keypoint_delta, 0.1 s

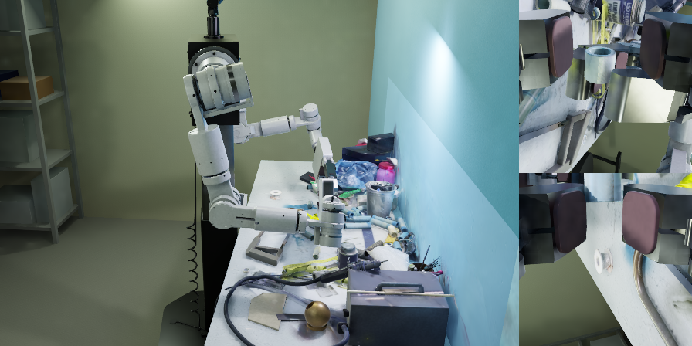R 235 762 1799, 4 35 94, -3 94 -35, 24. L 273 754 1813, 6 34 -94, 9 -94 -33, 55. Base. Camera 884, 0 34 94, 100 0 0

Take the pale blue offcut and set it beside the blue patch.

R500500500499505499500496502 L500501500501504501501495498
